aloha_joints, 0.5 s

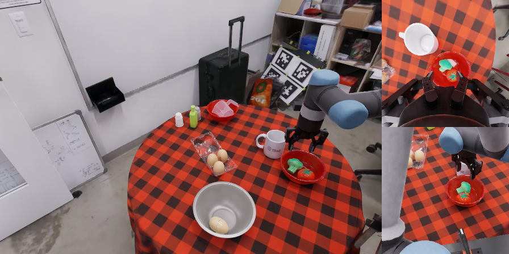R joints -216 -61 118 -147 -90 16, 497 -198 124, 0 0 -100, -80 -61 0, 61. Camera 299 506 748, 59 -51 -63, -68 -73 -5
[-3.774, -1.059, 2.063, -2.568, -1.570, 0.286, 0.72]

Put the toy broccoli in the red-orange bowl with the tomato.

[-3.773, -1.158, 2.041, -2.452, -1.572, 0.287, 1.00]
